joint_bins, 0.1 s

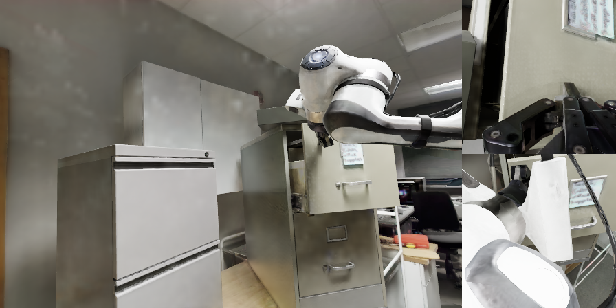R joints 34 -42 -13 -111 -76 87 -37, 387 -198 679, 41 -82 -39, -40 22 -89, 0. Camera 56 522 591, 73 -68 8, -68 -73 -5

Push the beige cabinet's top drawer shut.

128 132 123 131 127 134 128 0
